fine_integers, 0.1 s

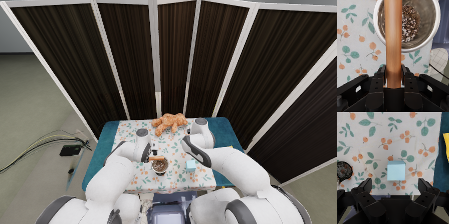R 354 -204 240, -1 0 -100, 2 -100 0, 85. L 315 133 196, 0 2 -100, -100 -5 0, 25. Camera -120 -7 1131, 70 -2 -71, -2 -100 1
35425,-20365,23988,-31387,-363,130,8493,31481,13269,19643,-22723,21511,282,2463

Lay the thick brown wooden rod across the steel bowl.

35435,-20350,23970,-31382,-388,143,8500,30659,9072,19802,-22930,21500,27,28
